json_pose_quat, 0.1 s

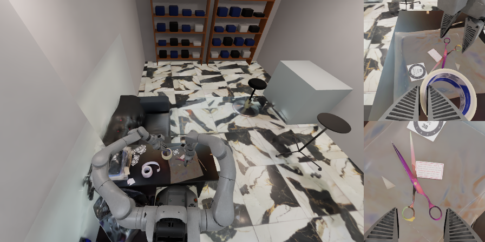R 494 -107 44, 0 0 -100, 77 -63 0, 84. L 573 92 121, 8 -58 -81, -99 -12 -1, 13. Camera -118 -26 1244, 68 -1 -73, 2 -100 3
{"right": {"position": [0.494, -0.107, 0.044], "rotation": [0.001, 0.904, 0.427, 0.001], "gripper": 0.084}, "left": {"position": [0.573, 0.092, 0.121], "rotation": [0.199, 0.712, -0.632, 0.233], "gripper": 0.013}}

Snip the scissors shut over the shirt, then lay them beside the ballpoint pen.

{"right": {"position": [0.494, -0.108, 0.041], "rotation": [0.001, 0.904, 0.428, 0.000], "gripper": 0.083}, "left": {"position": [0.569, 0.063, 0.113], "rotation": [0.205, 0.711, -0.633, 0.225], "gripper": 0.000}}
